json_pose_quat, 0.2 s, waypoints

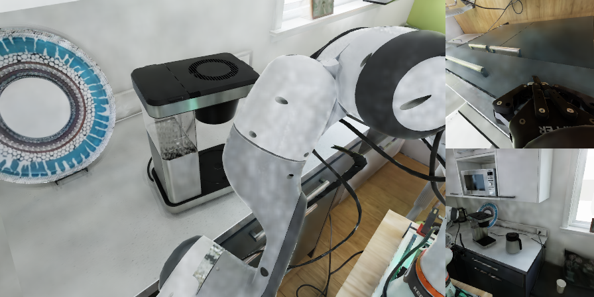R 401 255 87, 32 -59 -74, 29 81 -52, 1. Camera 127 490 810, 54 -54 -64, -71 -70 0
{"arm": {"position": [0.401, 0.255, 0.087], "rotation": [0.199, 0.091, 0.930, -0.297], "gripper": 0.001}}

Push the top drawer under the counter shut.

{"arm": {"position": [0.431, 0.259, 0.081], "rotation": [0.242, 0.088, 0.919, -0.298], "gripper": 0.000}}
